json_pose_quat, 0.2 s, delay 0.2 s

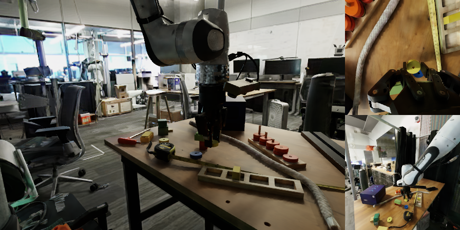R 524 65 49, 3 -1 -100, -99 -16 -3, 36. Camera 61 -304 257, 63 75 -21, 76 -65 -3
{"arm": {"position": [0.524, 0.065, 0.049], "rotation": [0.006, -0.761, 0.648, -0.015], "gripper": 0.036}}

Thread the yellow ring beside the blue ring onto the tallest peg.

{"arm": {"position": [0.624, 0.044, 0.108], "rotation": [0.036, -0.747, 0.663, -0.037], "gripper": 0.000}}
